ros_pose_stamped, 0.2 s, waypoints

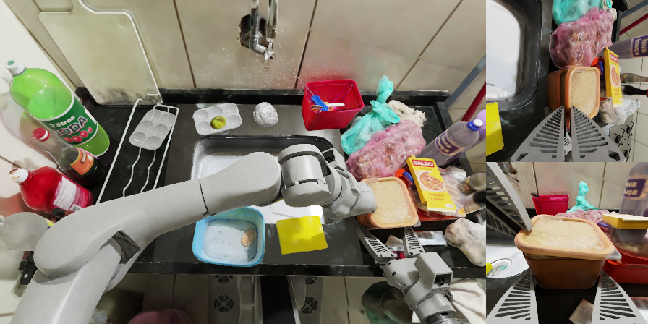R 402 -274 20, 89 9 -44, 10 -100 -1, 115. L 419 -204 106, 5 -63 -77, 8 -77 64, 9. Camera 242 97 735, 44 1 -90, 1 -100 -1
right_pose: {position: {x: 0.4019, y: -0.2742, z: 0.0204}, orientation: {x: -0.849, y: -0.039, z: -0.526, w: 0.029}}
right_gripper: {position: 0.1152}
left_pose: {position: {x: 0.4192, y: -0.2044, z: 0.1063}, orientation: {x: 0.940, y: 0.047, z: 0.012, w: 0.338}}
left_gripper: {position: 0.0093}

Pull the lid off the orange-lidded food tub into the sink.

right_pose: {position: {x: 0.4019, y: -0.2766, z: 0.0210}, orientation: {x: -0.848, y: -0.040, z: -0.527, w: 0.028}}
right_gripper: {position: 0.1082}
left_pose: {position: {x: 0.4215, y: -0.2085, z: 0.1385}, orientation: {x: 0.949, y: 0.041, z: 0.016, w: 0.313}}
left_gripper: {position: 0.0000}
